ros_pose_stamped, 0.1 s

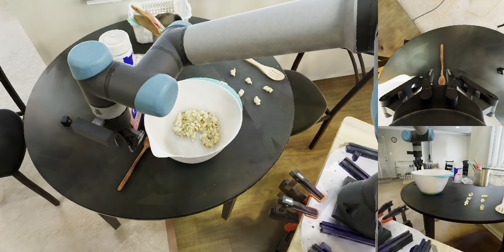R 619 262 160, 0 -1 -100, 98 19 0, 34. Camera 273 446 732, 34 -47 -82, -81 -58 0
pose: {position: {x: 0.6192, y: 0.2618, z: 0.1595}, orientation: {x: 0.638, y: 0.770, z: -0.003, w: 0.000}}
gripper: {position: 0.0342}

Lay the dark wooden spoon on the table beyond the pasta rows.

pose: {position: {x: 0.6233, y: 0.2850, z: 0.0944}, orientation: {x: 0.639, y: 0.769, z: 0.002, w: 0.002}}
gripper: {position: 0.0344}
